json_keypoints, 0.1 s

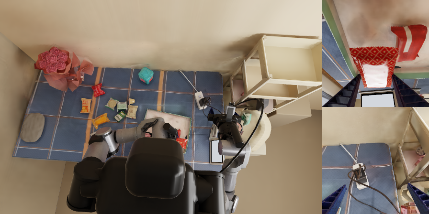R 392 -352 231, 83 0 -55, 0 -100 0, 103. L 218 -129 66, -5 -35 -94, 99 -16 1, 55. Camera 73 -32 1234, 29 1 -96, 7 -100 1
{"right": {"points": [292.2, -352.4, 297.0, 392.0, -290.3, 230.8, 392.7, -413.7, 231.0]}, "left": {"points": [223.4, -87.3, 178.8, 254.7, -134.6, 66.5, 180.3, -122.8, 66.1]}}

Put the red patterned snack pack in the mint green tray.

{"right": {"points": [292.1, -352.6, 296.9, 392.0, -290.4, 230.7, 392.6, -413.8, 230.9]}, "left": {"points": [222.7, -85.7, 150.6, 252.4, -132.3, 38.1, 180.5, -120.8, 37.9]}}
